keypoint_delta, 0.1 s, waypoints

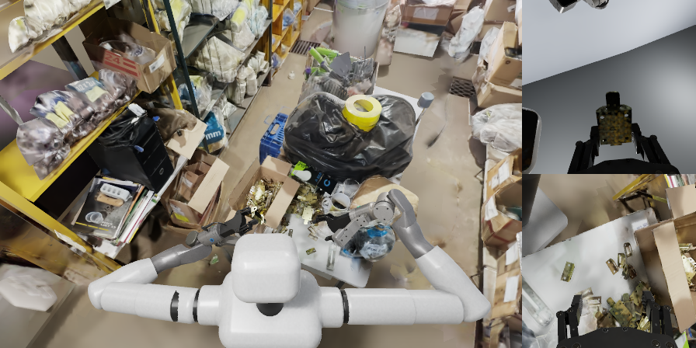R 207 1023 441, -66 75 3, -58 -53 61, 72. L -36 874 427, 80 -58 13, -3 17 99, 40. Camera 1185, -1 83 56, 100 1 0

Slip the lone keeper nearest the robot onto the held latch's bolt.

R488516498501501500494496489 L500500501502493459499506537
